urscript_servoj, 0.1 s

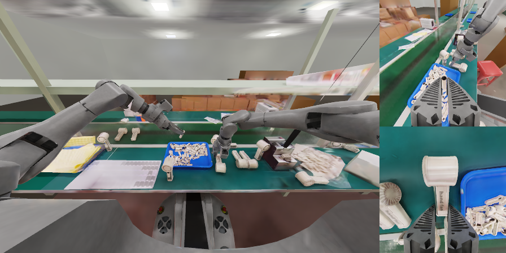R joints -2 -46 -105 -92 -36 25 58, 328 -186 22, 29 -3 -96, 13 99 1, 38. L joints 38 56 33 -114 -36 62 -54, 301 76 252, 27 -66 -71, -92 -38 0, 16. Base. Camera -238 27 601, 87 0 -50, 0 -100 0
servoj([-0.0289, -0.8086, -1.8287, -1.6099, -0.6337, 0.4285, 1.0078]) # right
rq_move(173) # right
servoj([0.6555, 0.9802, 0.5701, -1.9880, -0.6326, 1.0862, -0.9463]) # left
rq_move(221) # left
set_base([0.000, 0.000, 0.0000])

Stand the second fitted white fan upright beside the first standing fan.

servoj([-0.0227, -0.8189, -1.8287, -1.6276, -0.6310, 0.4299, 1.0171]) # right
rq_move(255) # right
rq_move(255) # left
set_base([0.000, 0.000, -0.0001])
